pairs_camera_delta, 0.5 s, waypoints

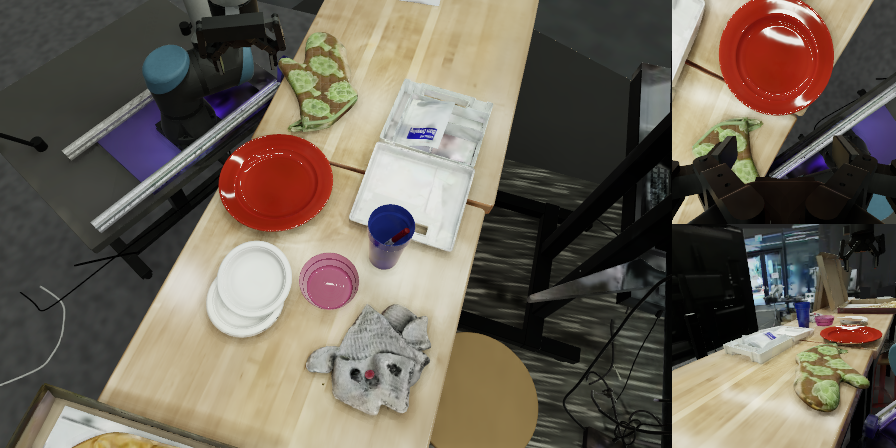R -163 -288 833, -1 43 90, -99 13 -8, 85. Camera 900, 0 -46 -89

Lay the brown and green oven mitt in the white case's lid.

position x=+21 y=-115 z=+157 rotation rx=-0.5 ry=-8.8 rz=-18.3 grip=-11
